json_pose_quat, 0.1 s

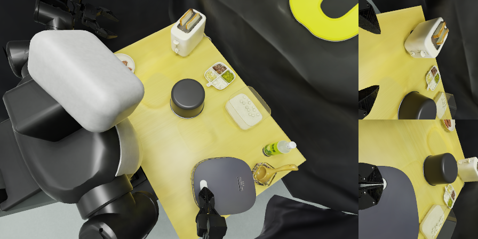R 201 -317 239, 42 61 -68, 82 -57 -1, 0. L 262 546 269, 68 -41 -60, -50 -87 2, 92. Camera 153 -200 979, 15 24 -96, 85 -53 0
{"right": {"position": [0.201, -0.317, 0.239], "rotation": [0.189, -0.812, -0.423, -0.354], "gripper": 0.000}, "left": {"position": [0.262, 0.546, 0.269], "rotation": [0.125, 0.866, -0.227, 0.427], "gripper": 0.092}}

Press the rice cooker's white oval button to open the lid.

{"right": {"position": [0.201, -0.318, 0.235], "rotation": [0.187, -0.813, -0.423, -0.354]}}
